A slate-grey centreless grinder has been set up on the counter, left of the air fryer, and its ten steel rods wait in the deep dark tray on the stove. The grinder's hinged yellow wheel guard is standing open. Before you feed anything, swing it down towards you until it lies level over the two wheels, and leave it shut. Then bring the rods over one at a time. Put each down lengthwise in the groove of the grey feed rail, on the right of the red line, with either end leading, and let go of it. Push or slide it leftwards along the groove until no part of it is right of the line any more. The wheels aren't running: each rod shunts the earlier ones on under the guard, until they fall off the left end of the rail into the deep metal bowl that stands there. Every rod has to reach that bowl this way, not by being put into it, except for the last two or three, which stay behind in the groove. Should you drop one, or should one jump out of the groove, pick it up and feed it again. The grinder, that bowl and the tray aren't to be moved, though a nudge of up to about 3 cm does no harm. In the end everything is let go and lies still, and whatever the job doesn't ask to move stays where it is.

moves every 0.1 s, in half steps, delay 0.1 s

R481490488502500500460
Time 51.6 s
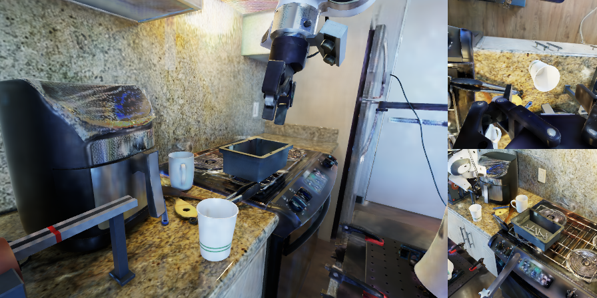C515 R524519362484597485451479415086e640428320

R462480478504502500460
R422458455508502503460
R390442440511504505460
R363430425513506505464
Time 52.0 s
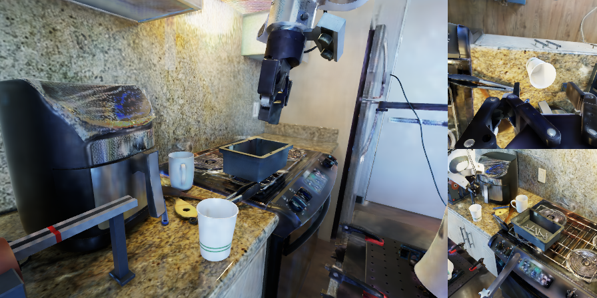C515 R517514357483598488452481414056e637427320

R350426419513508505472
R342428418514508504482
R337432422516508504490
R333436424516508504500
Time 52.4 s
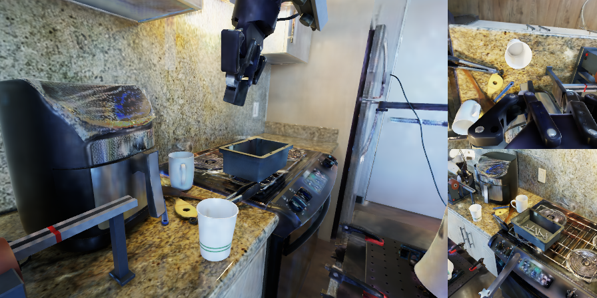C515 R497503344479598496450486414029e628425321

R331438423516508504500
R329440423515508506500
R327442423515508506500
R326446421515508506500
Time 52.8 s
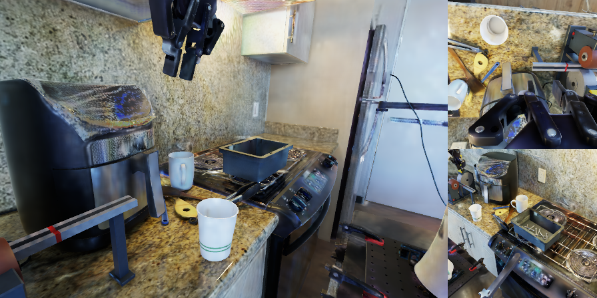C515 R474494331474596507448492415029e611424324

R326450417516508504500
R332454419514508504500
R336456422512508503500
R358466438510508501500
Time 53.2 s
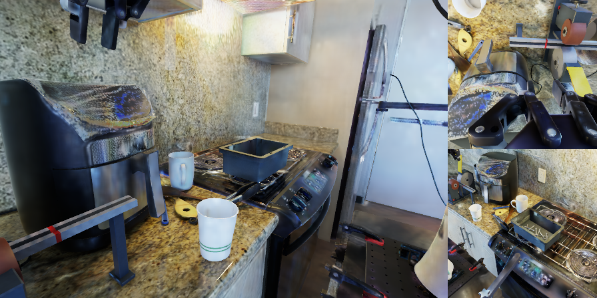C515 R452486318470594516447498415029e591427329

R381472451506508501500
R418484473502508500500
R451490489500506498500
R476492499
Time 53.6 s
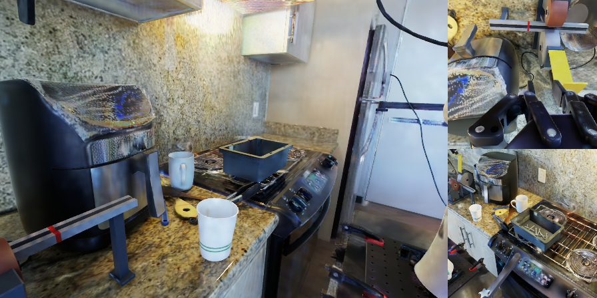C515 R438484311469593519446499416029e576433330

R489492505
R496492504
R500494502
hold
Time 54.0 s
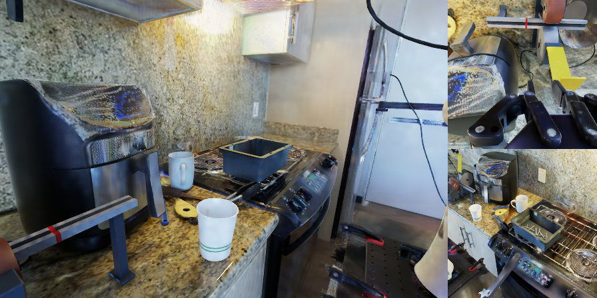C515 R437483312470593519445500417029e573435330

hold
hold
hold
hold
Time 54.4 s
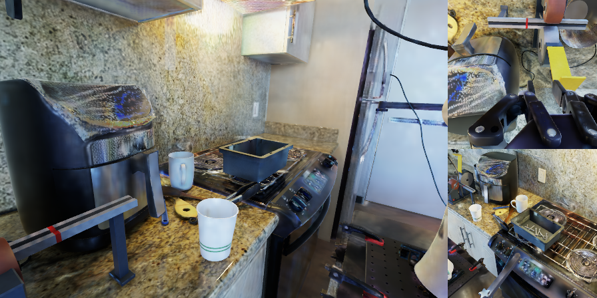C515 R437483312471594520444500417029e572435330

hold
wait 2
R480502502504500504500
R457504503507500509500
R415508503510502517500
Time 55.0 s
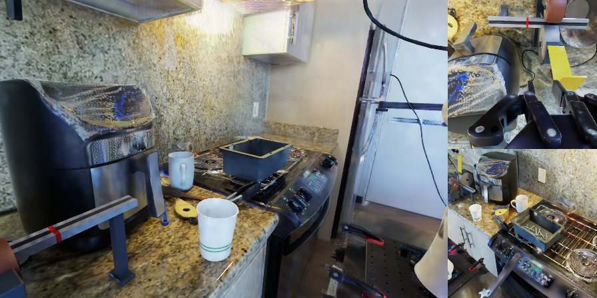C515 R436483313470593522444501417029e570437330

R377514501514500524500
R347524501515500528500
R331530502515500530500
R359550499512500523500
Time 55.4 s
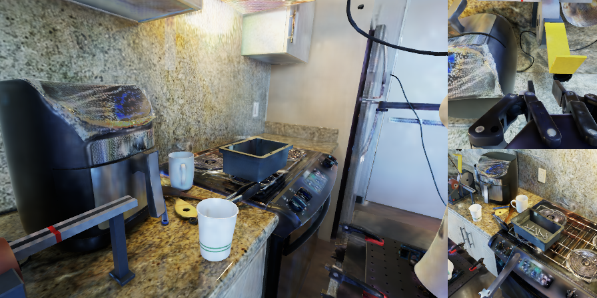C515 R420485314460586530443502418029e561443328

R394566496508500519500
R434568497503498512500
R464560498501498508500
R482532500501498506500
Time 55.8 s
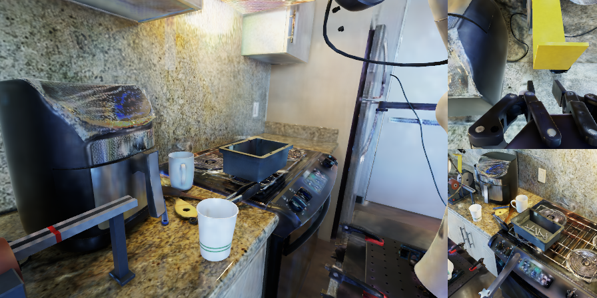C515 R407496313455583533442501418029e552452326

R492512501
hold
hold
hold
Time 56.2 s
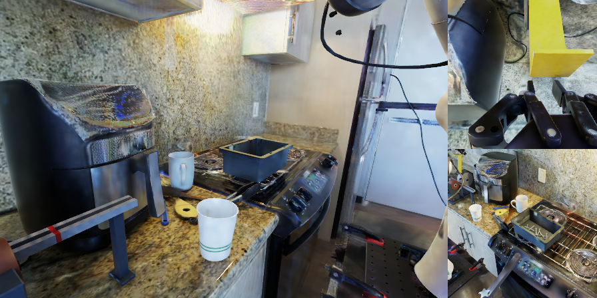C515 R406498313454583533442501418029e552453326

R519506496
R538512488
R559506476
R574494470
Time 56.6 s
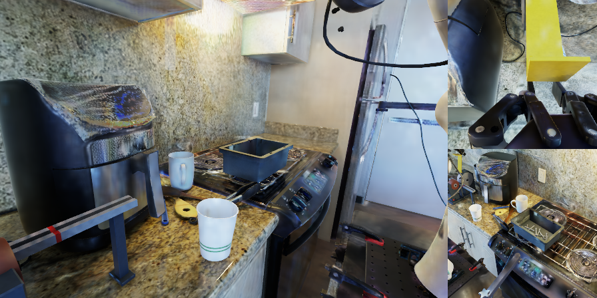C515 R407500311453582532443500418029e554451326

R582490465
R589492461
R589502459
R589510457
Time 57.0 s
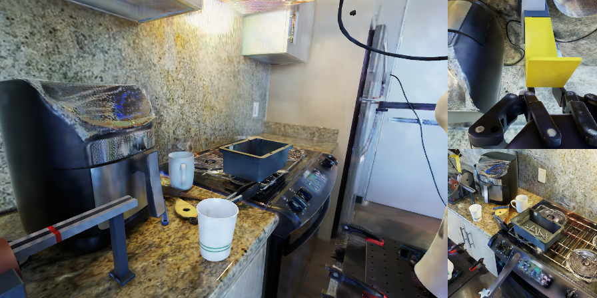C515 R416498305452581533443500418029e561444325

R587520457498498498500
R587528459497498494500
R583534461495498491500
R579538460491500489500
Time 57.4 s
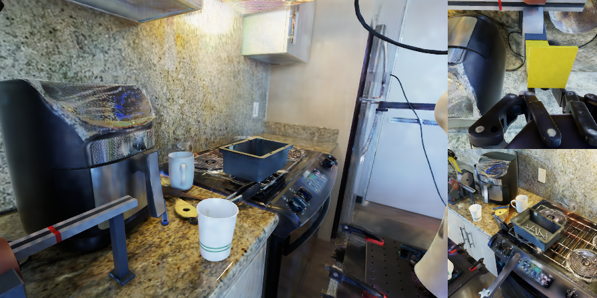C515 R426502300453582533443501418029e567439324

R573542460489500489500
R567544461489500487500
R560548462489498487500
R556550464489498487500
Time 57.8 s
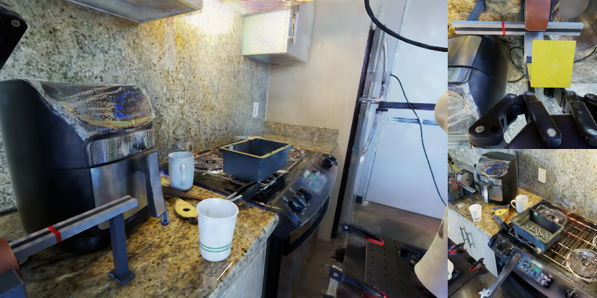C515 R434508295458585531443501418029e571436324

R550556467489498487500
R545558471489500487500
R541560474487500487500
R537562478487500487500
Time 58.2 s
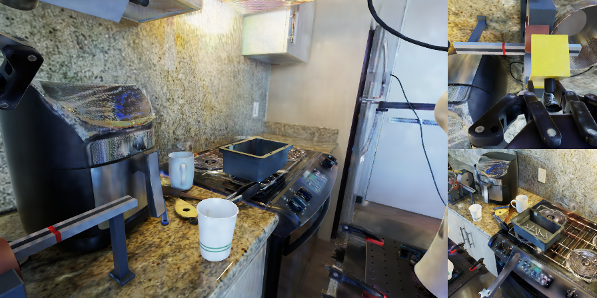C515 R439517292462588528443501418029e571436324

R528560483489500489500
R522558486493500491500
R513552487495500493500
R507546489495500493500
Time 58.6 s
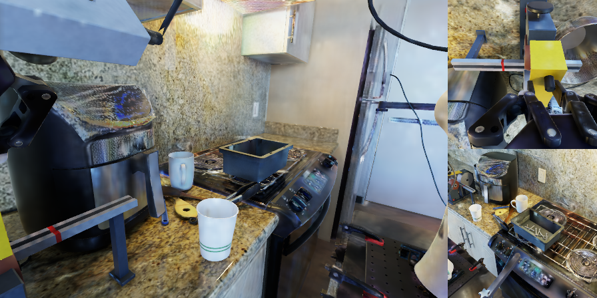C515 R442525290465590525443501418029e571436324

R505536490
R501528492
R499518494
R499516494
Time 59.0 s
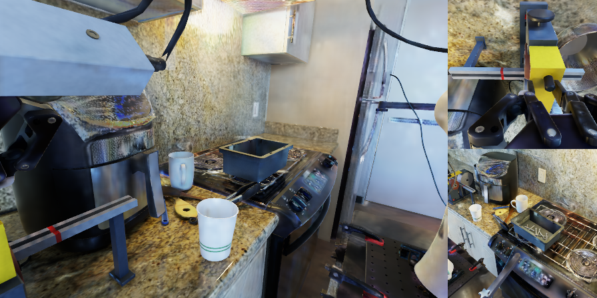C515 R443528289466591525443501418029e570437324

R499516494
R499516494
R499516494
R499516494
R499516494
R499516494
R499498494498498498515
R499482494498498498515
R499452494498498498513
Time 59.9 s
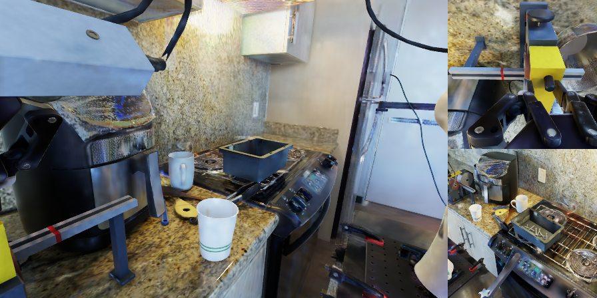C515 R443528289466591525443501418039e570437324

R499422494498498498505
R516408522
R533406550
R562432597
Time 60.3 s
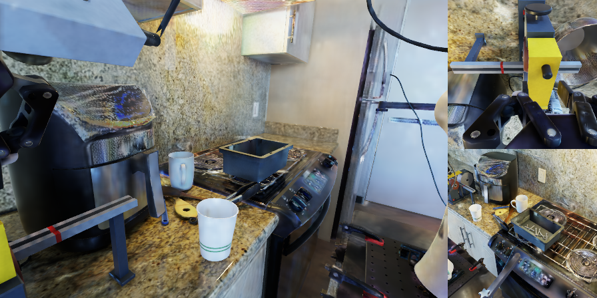C515 R442520291465591524442499418044e573435325

R584460634499496494500
R604496654499496494500
R611520661497496494500
R616536657497496494500
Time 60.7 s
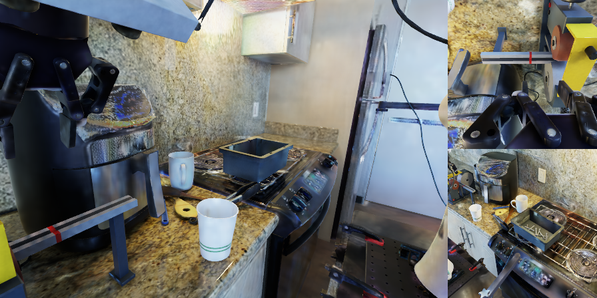C515 R451519313468592523441500419044e583430328

R616542651495496493500
R613542647494496495500
R609538645494496495500
R605528646494494495500
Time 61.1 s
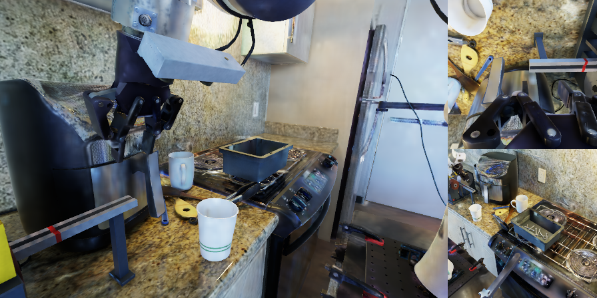C515 R466529338473594521440501420044e594426331

R601522646494494495500
R596512649492494495476
R590506651493494493476
R586496652493494493479
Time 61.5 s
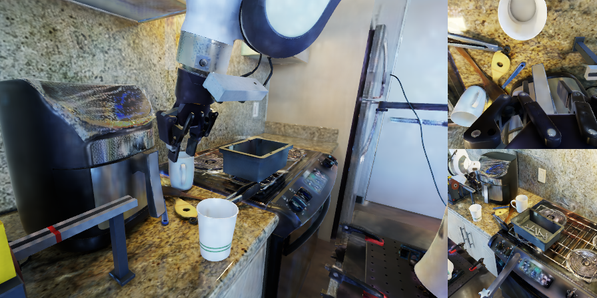C515 R480536363478596518439500421033e601424333

R578488653493494493488
R574482653493494493500
R572478655491494491500
R572476653491494489500
